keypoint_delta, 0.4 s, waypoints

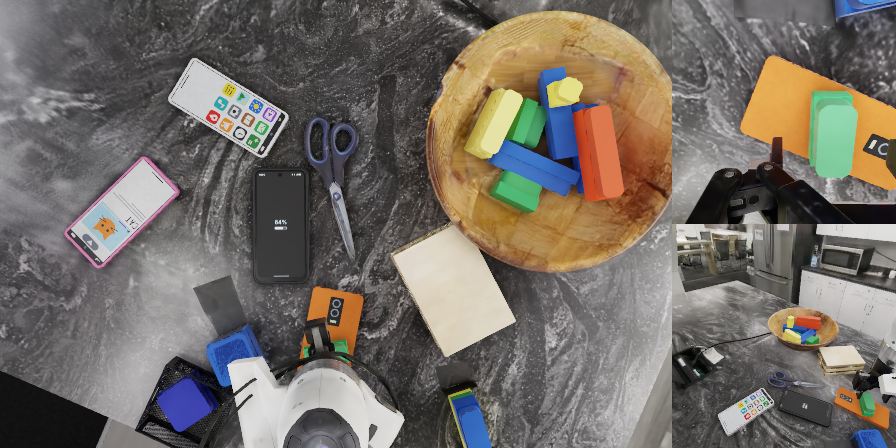R -9 909 -201, 0 100 0, -20 0 98, 76. Camera 972, 0 100 -1, 100 0 0

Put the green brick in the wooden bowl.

R499531502499499505502499496
